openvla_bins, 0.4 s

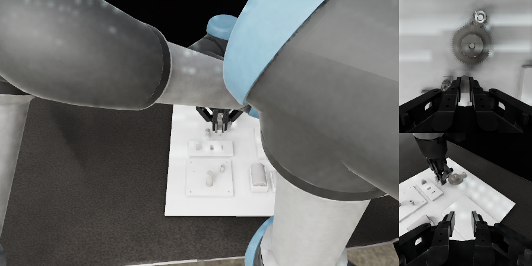R 268 -44 796, -52 11 85, 70 -52 49, 26. L 54 -20 955, 0 70 71, 100 0 0, 12. Camera 717, 0 -70 -72

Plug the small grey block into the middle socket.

128 128 128 128 128 128 79 128 115 116 128 128 128 0
